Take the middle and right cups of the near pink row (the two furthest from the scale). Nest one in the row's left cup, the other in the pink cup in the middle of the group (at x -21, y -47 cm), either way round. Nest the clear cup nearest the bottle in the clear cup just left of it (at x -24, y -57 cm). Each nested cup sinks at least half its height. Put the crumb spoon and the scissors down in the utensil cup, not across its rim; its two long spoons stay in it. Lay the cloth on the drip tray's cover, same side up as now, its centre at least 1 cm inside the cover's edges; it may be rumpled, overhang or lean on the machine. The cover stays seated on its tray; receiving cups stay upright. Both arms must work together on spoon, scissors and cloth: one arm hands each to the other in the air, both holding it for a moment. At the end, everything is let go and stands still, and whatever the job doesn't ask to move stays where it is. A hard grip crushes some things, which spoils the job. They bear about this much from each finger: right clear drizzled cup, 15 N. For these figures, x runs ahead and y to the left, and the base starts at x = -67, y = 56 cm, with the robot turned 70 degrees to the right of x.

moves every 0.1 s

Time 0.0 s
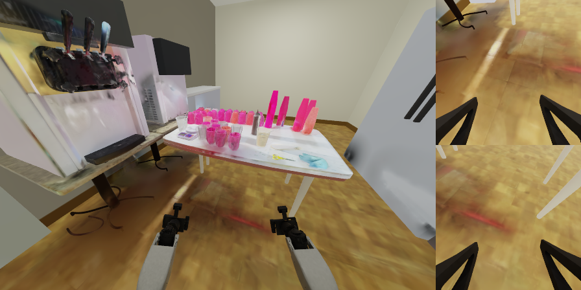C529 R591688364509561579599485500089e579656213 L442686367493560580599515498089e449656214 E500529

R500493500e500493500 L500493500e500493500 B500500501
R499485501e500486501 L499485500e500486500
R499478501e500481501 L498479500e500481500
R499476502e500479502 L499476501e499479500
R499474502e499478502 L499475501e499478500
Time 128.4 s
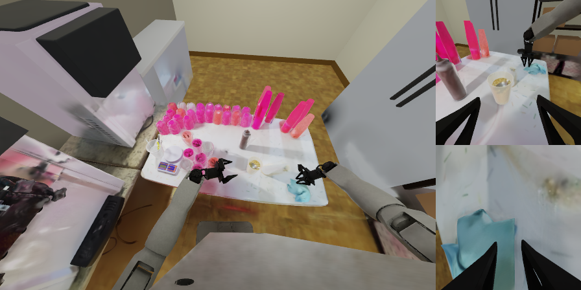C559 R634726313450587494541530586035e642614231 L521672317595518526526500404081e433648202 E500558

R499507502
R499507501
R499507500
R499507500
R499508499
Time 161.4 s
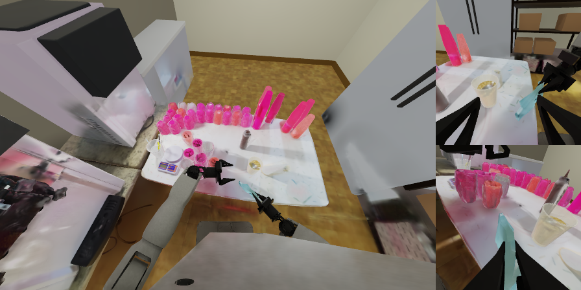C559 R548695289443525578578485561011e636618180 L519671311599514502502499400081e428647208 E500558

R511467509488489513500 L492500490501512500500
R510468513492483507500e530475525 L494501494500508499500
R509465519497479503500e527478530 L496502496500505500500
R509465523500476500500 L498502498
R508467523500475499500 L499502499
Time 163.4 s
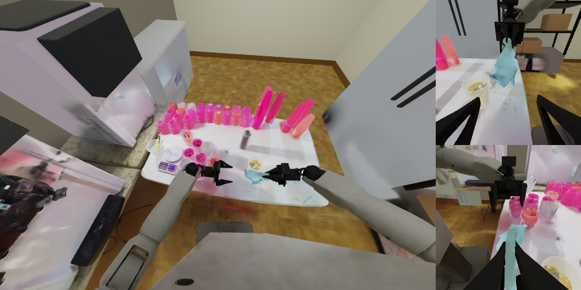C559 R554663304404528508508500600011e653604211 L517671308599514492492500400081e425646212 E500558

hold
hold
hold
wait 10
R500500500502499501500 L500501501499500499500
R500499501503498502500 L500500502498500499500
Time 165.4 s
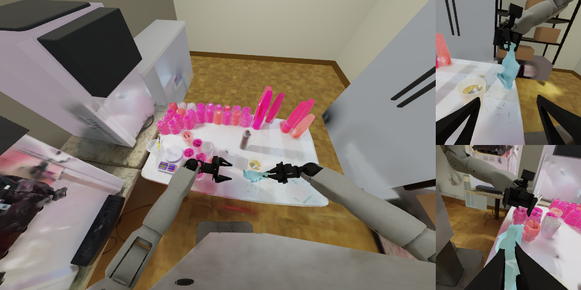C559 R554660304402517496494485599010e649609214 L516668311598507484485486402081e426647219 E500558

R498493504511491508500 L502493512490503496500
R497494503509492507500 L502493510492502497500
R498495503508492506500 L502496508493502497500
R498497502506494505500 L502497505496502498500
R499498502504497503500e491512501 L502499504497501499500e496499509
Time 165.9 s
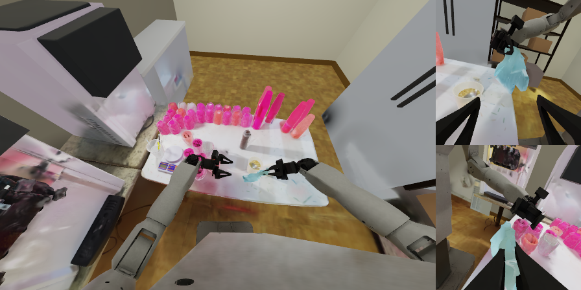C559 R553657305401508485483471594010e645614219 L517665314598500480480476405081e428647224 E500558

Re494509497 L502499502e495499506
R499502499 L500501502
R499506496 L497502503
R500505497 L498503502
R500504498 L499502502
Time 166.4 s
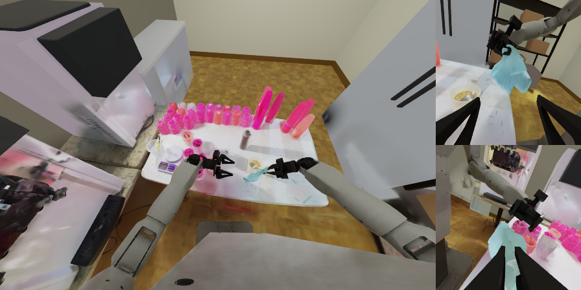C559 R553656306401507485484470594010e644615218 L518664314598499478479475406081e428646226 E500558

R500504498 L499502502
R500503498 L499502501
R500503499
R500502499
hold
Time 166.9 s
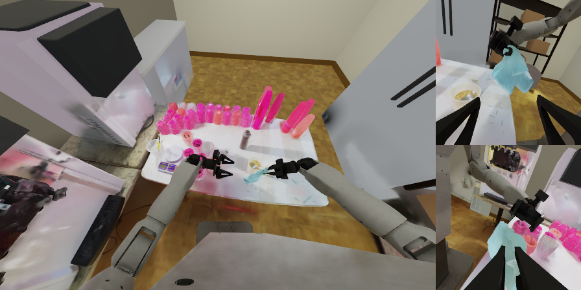C559 R553656305401507485484470594010e644615218 L518664314598499479479474406081e428646226 E500558

hold
hold
hold
hold
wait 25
L502503496500497499464
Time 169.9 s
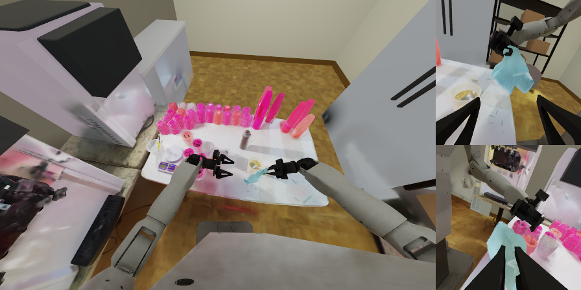C559 R553656305401507485484470594010e644615218 L518664315598500479480475405075e428646224 E500558

L503504492501495498464
L507506481502490496477
L507507480501492496500
L510508473501490495500
L508505481501492496500
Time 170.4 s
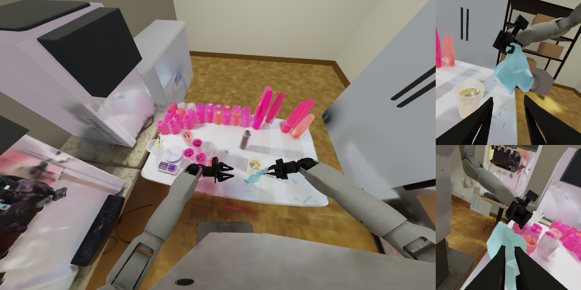C559 R553656305401507485484470594010e644615218 L519668310600497493493476403044e428647213 E500558

L511502478502490495500
L508504481501491496500
L509504478502488495500
L509505480502491496500
L510505477501490495500
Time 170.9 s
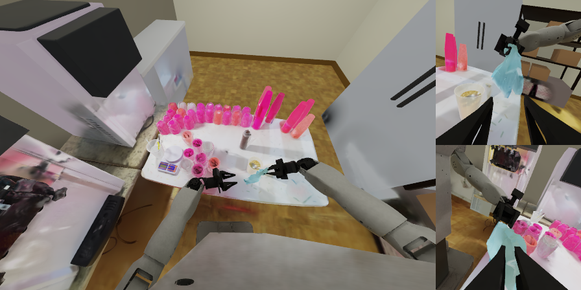C559 R553656305401507485484470594010e644615218 L522670301599490513511479403044e433647195 E500558

L510506475502488494500
L508502481502489495500
L508504482500494496500
L504502491500497498500
L502498500
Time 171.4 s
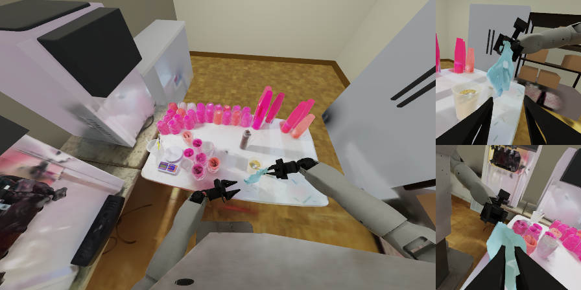C559 R553656305401507485484470594010e644615218 L524672293596485525521479404044e437646183 E500558

L501497501
L501498501
L502498500
L502499500
L501499500
hold
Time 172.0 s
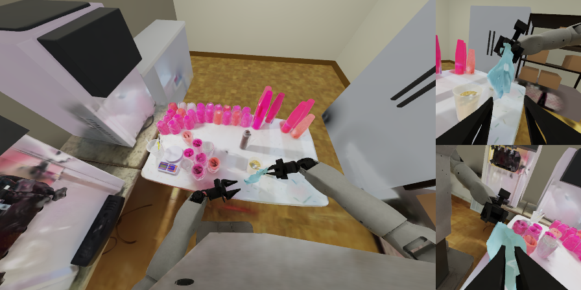C559 R553656305401507485484470594010e644615218 L525671294596485525522480404044e438646183 E500558

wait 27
L505501502
L510501503
L520500506
L526498509
L529498508500501500500
L525498508
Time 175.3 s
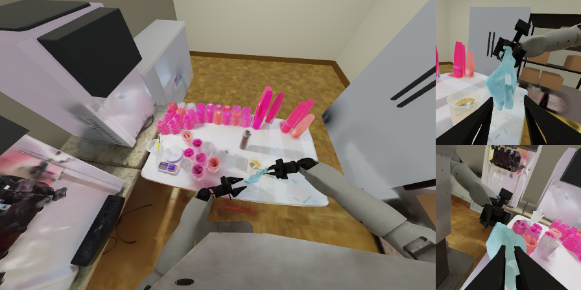C559 R553656305401507485484470594010e644615218 L533669297595484525522482404044e443647186 E500558

L521499507
L520499506
L519499504
L516500504
L511501503
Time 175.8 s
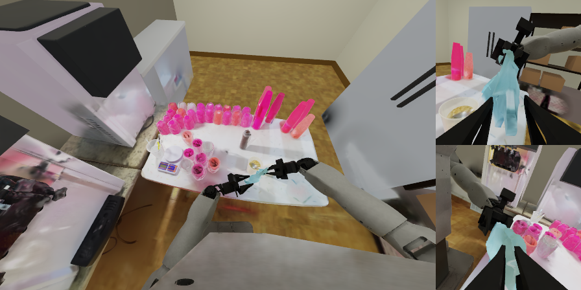C559 R553656305401507485484470594010e644615218 L541667299595484525522482404044e448648189 E500558

L507503502
L505503500
L504503499
L503502499499501500495
L502502499499501500495
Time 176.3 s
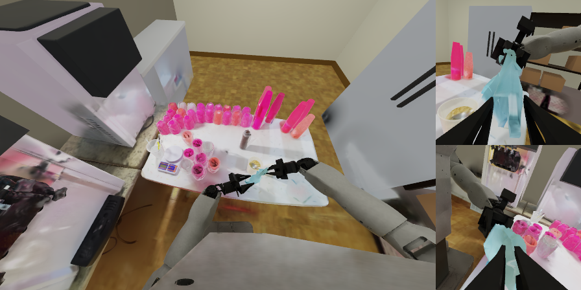C559 R553656305401507485484470594010e644615218 L542667300596484525522482404041e449649189 E500558

L502503499500500500490
L502502499500500500490
L502502499500500500490
L501501500500500500490
L501501500500500500490
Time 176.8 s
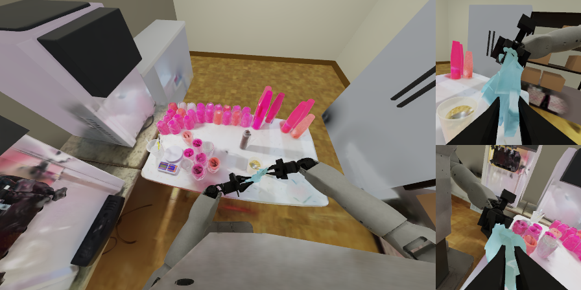C559 R553656305401507485484470594010e644615218 L543668300596485525522481404025e449649189 E500558

L501501500500500500490
L500501500500500500490
L500501500500500500491
L500501500500500500492
R499502500 L500501500500500500492
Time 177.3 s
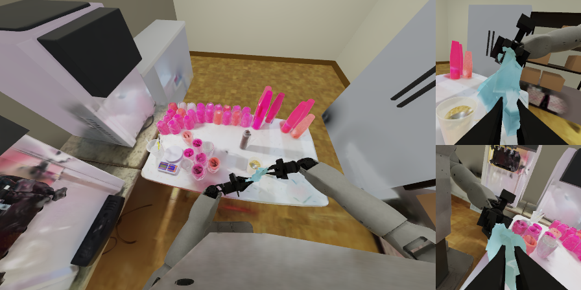C559 R553656305401507485484470594010e644615218 L543668299596485525522481404016e449649189 E500558

L500501500500500500495
L500501500500500500495
L500501500500500500505
hold
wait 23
R500501500500500500536
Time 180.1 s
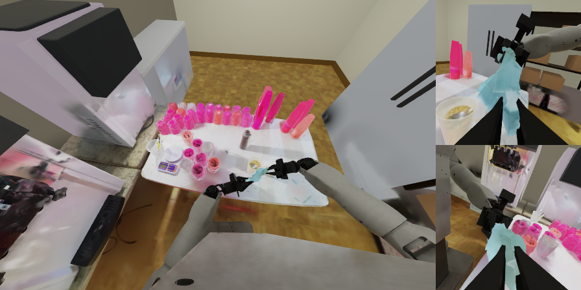C559 R553656306401507486484470594015e644615218 L543668299596485524521481404016e449649189 E500558

R501501500500500500536
R500502499500499500524 L499501502
R500504496500499500506 L499500504
R499504495 L499500505
R499503495 L499500504
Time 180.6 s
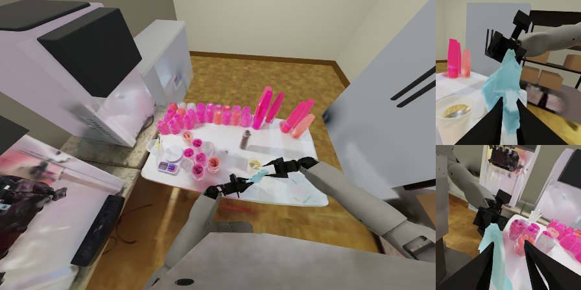C559 R553656307401507487485469594043e644615219 L543668298596486524521481404016e449649189 E500558

R499504495 L499500504
R499504495 L499500503
R499504495 L499500503
R508503496 L499500503
R517502498 L499500503
R535500502497500498500 L500500503
R550497509496503496500
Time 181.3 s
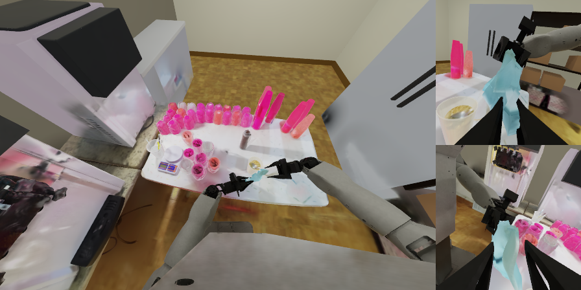C559 R559657305402508483481471594044e646612218 L543667300596485525522481404016e449649189 E500558

R554490514491509490500e524472490 L494501500500498502500
R550483515487513485500e530463487 L486502503499494503500
R540483509485513483500 L471499510497487506500
R534488503485511483500 L459500515495481509500
R525490504490508488500 L451497516496478510500
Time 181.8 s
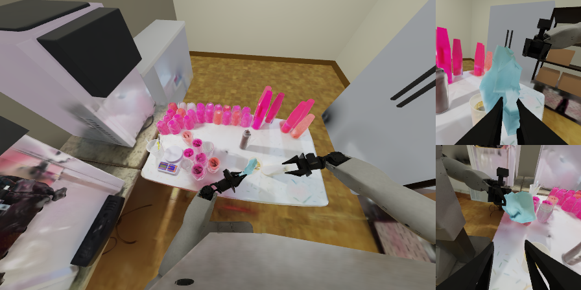C559 R579652309405531495494497600044e658596214 L531663308588493547545481412016e448647182 E500558

R517490505494506493500 L451496515496478510500
R508494505498504497500 L451496516495478510500
R501496502 L451495517495478510500
R501498503 L452494518495477510500
R501498504 L452494519496477510500
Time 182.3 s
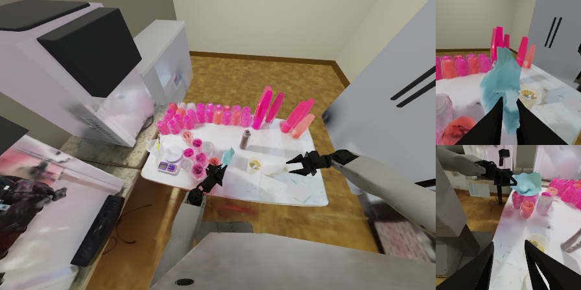C559 R582650309407536497497500600044e660590213 L505660320561511578579488440016e451643171 E500558

R501497504 L452494517496478509500
R501497504 L451495515495478508500
R501498503 L448496510496478507500
R501499503 L447498505496478506500e509498492
R501499502 L444502497496479505500e503496489
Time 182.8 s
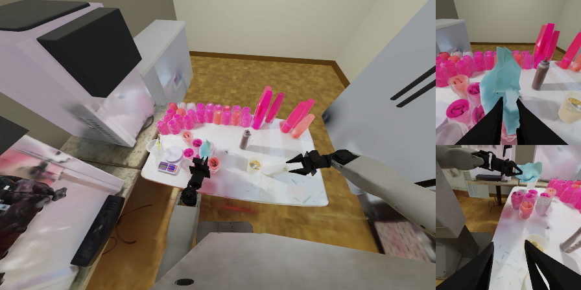C559 R582650310406535498498500600044e660590213 L479655328523521595597496477015e459642167 E500558

L443504492496480504500
L438506486496480503500
L441508481496480501500e502493484
L440509476497481500500e496492482
L438510474497482500500
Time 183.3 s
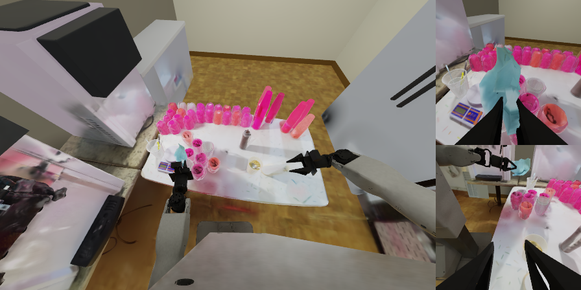C559 R583649310406535498498500600044e661590213 L447656322488526596599498513015e460639161 E500558

L433510473497481501500
L438509473497481500500e497495488
L440509473498482499500e491496490
L439507475498483500500
R500502500 L432508473499481500500
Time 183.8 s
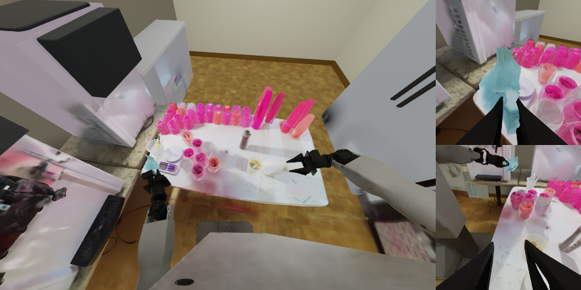C559 R583649310406535498498500600044e661590213 L413658310456529585589499546015e460636157 E500558

R500502500 L438512473500481498500e494501498
L442515472501482496500e490501498
R500502500 L441515472502484497500
L435513469504482498500
L440518468505481496500e492504504
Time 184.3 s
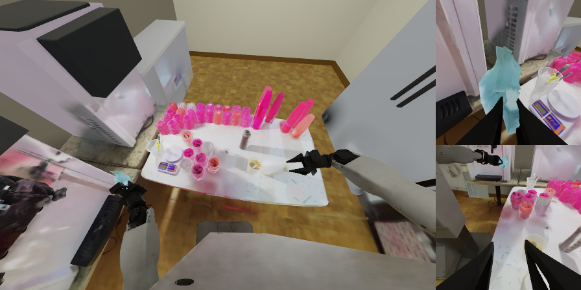C559 R583649310406535498498500600044e661590213 L380663295432529567568490573015e460637159 E500558

L444520469506482494500e487504504
L443519470507484495500
L442514470506484497500
L452515475506485496500e487507509
L471512485504491497500e483503503
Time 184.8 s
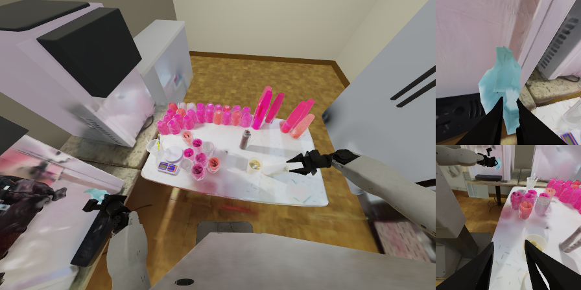C559 R583649310406535498498500600044e661590213 L355670282418529549543475587015e457640163 E500558

L480509492502495499500
L488503495
L495503497e493500498
L499503500e494500496
L499502500
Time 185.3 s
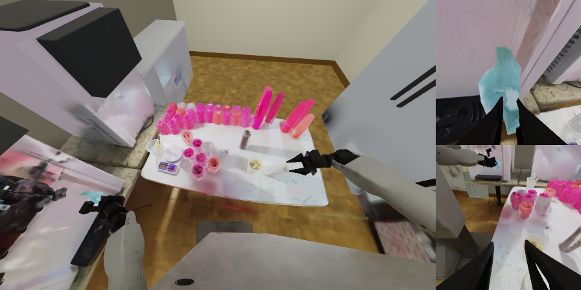C559 R583649310406535498498500600044e661590213 L351670280416529546539473588015e453640163 E500558

L498502499
L499503499
L499503499
L499503500
hold
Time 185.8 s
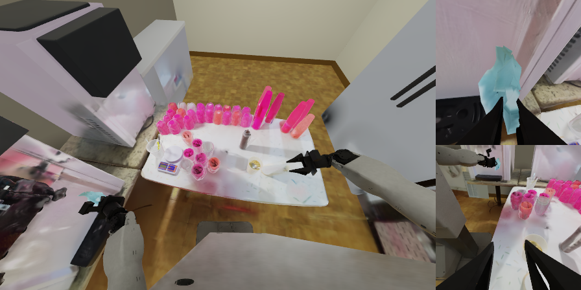C559 R583649310406535498498500600044e661590213 L351671280416529546539474588015e453639162 E500558

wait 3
L500505497503501498500
L499509494506501497500
L498521486512500493500
L495528478516500491500e501493485
L496533470516500489500e499490480
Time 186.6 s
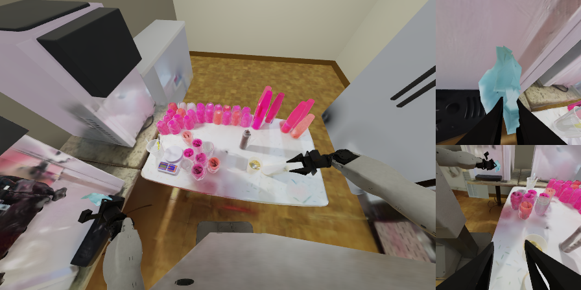C559 R583649310406535498498500600044e661590213 L350677277421527554538452579015e454638160 E500558

L494531466514500490500
L493524466511501491500
L492520464508500493500e501490482
L495518462504500495500e499488479
L492517457500500497500
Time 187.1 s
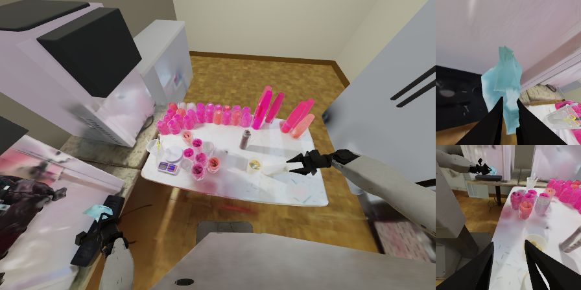C559 R583649310406535498498500600044e661590213 L348687261426528561533436569015e454632151 E500558

L492515458498501498500
L493515461497501498500
L492517460495500499500
L493518460494500500500
L494518465494500500500
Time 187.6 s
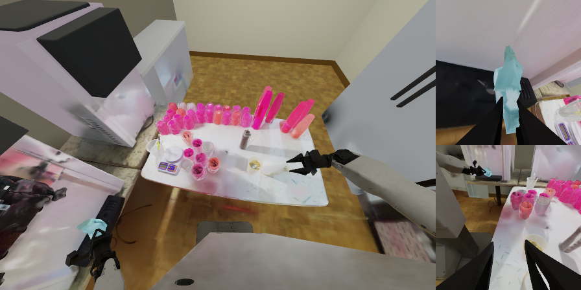C559 R583649310406535498498500600044e661590213 L344693244428531561535440572015e453627143 E500558

L495516472495500500500e505498496
L497511484497500500500e505502500
L498504494
L501503500
L501503501
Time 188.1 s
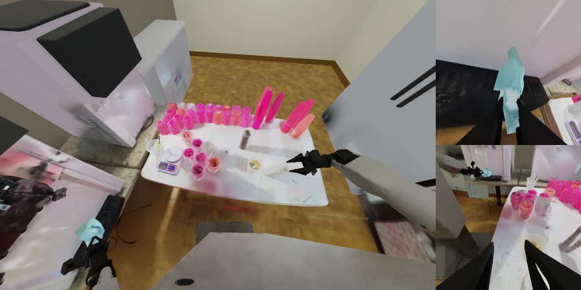C559 R583649310406535498498500600044e661590213 L342696238428533560536443574015e454625142 E500558

L501503500
L500502499
L500502499
L500502500
L501502500
L500502500
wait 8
L500501500500500500540
L500501500500500500540
L500502500500500500540
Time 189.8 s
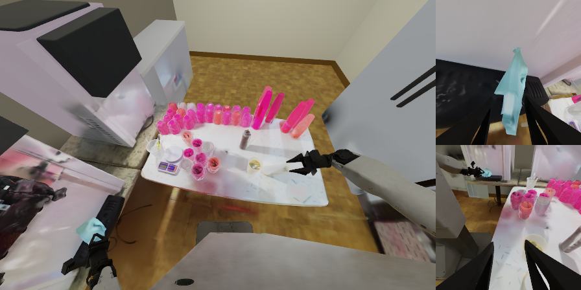C559 R583649310406535498498500600044e661590213 L342696238427533560535443574052e454626142 E500558

L500501500500500500526
L500501500500500500515
L500501500500500500506
hold
hold
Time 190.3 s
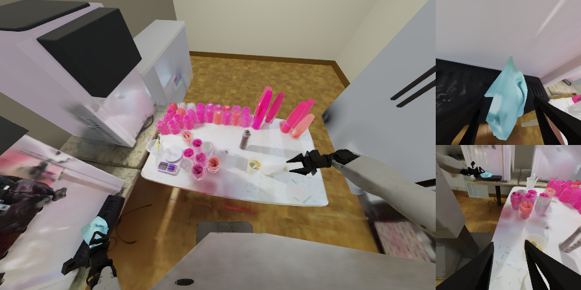C559 R583649310406535498498500600044e661590213 L342696238427533560535443574072e454626142 E500558

hold
hold
L500502500499500499500
hold
L500501500496502498500
L500502501494503498500
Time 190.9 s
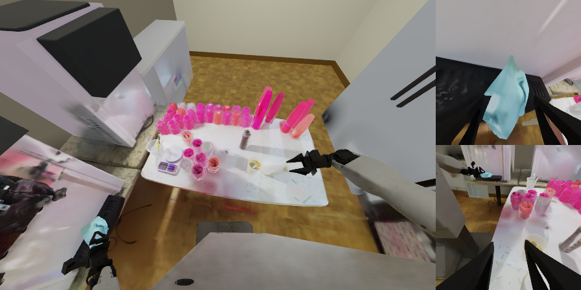C559 R583649310406535498498500600044e661590213 L342697238428536559534444576072e454625142 E500558

L500501500493503498500e497499497
L499501500493503497500e499501499
L501502502494503497500
L500502501494502498500
L500502501496502498500
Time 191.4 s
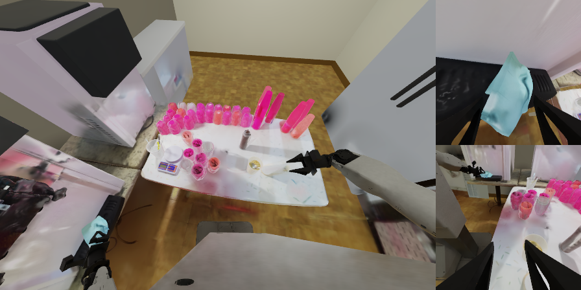C559 R583649310406535498498500600044e661590213 L343697238432545558535451580072e452624141 E500558

L499500501497502499500e503504503
Le505505504
hold
L502502501
L501502501
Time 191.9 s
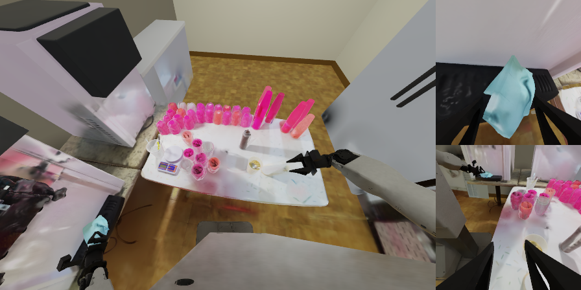C559 R583649310406535498498500600044e661590213 L342697237433547557537454581072e453625141 E500558

L501502501
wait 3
L502501498
L503501497
L506502492
L509502488e516499498
L512503485e519498497
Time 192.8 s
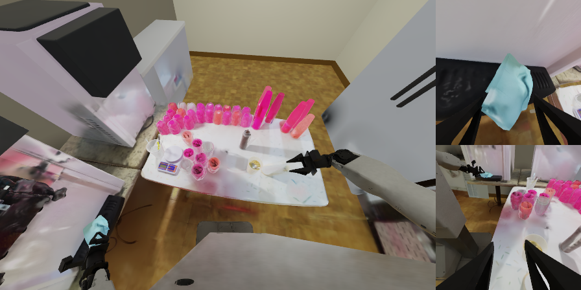C559 R583649310406535498498500600044e661590213 L345697236433547558537452580072e455624140 E500558

L513504484
L508503488
L504501491
L501501496
hold
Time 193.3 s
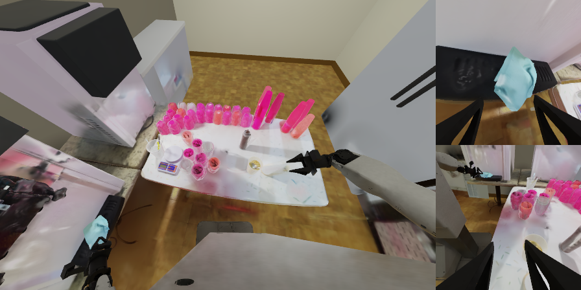C559 R583649310406535498498500600044e661590213 L348698232434548558536452580072e460623139 E500558

hold
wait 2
L504501498
L509501497
L518500493
L525499489498500501500
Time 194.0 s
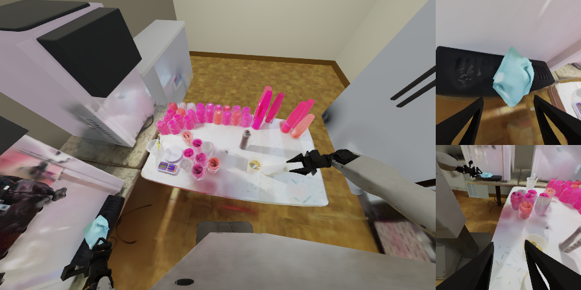C559 R583649310406535498498500600044e661590213 L351696231433547558537453580072e462621137 E500558

L526490496492502505500
L521480505487504509500
L514467517484507513500
L510461523482508515500
L508464523483508514500
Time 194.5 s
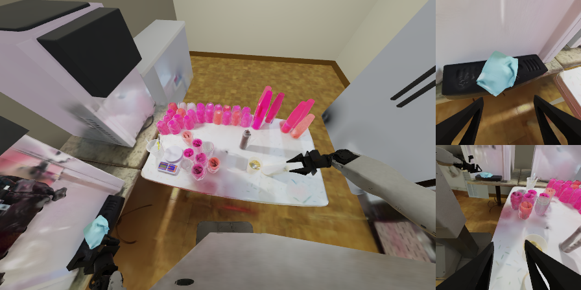C559 R583649310406535498498500600044e661590213 L361684235429547552550483585072e466615132 E500558

L507469520486507512500e495497495
L505481512490505508500e499500499
L504489507494502504500
L503498503497501501500
hold
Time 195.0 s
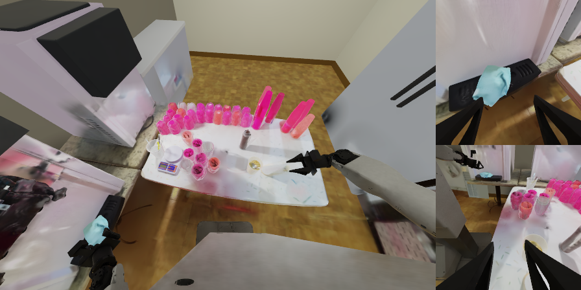C559 R583649310406535498498500600044e661590213 L362675241427546551557499582072e464614131 E500558

L500502499
L501503499
L501503499
L500502499
L500502499
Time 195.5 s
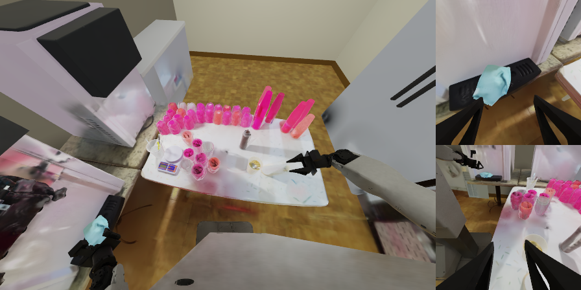C559 R583649310406535498498500600044e661590213 L363676240427546551557500582072e464614131 E500558

hold
hold
hold
hold
hold
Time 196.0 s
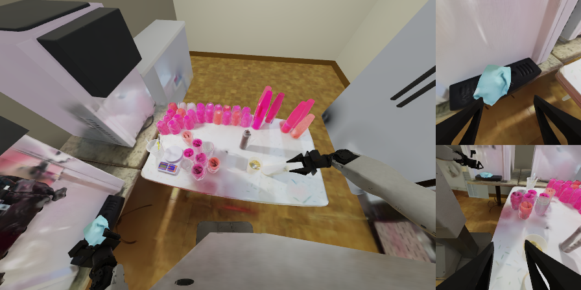C559 R583649310406535498498500600044e661590213 L363676240427546550557500582072e464614131 E500558

hold
hold
hold
hold
hold
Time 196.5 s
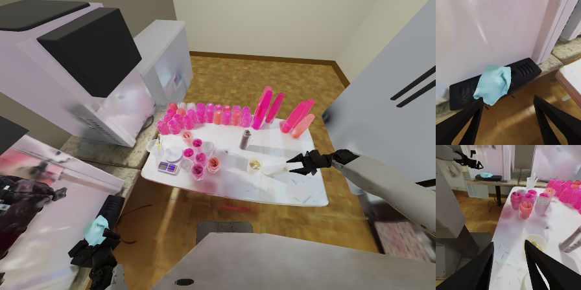C559 R583649310406535498498500600044e661590213 L363676240427546550557500582072e464614131 E500558

done
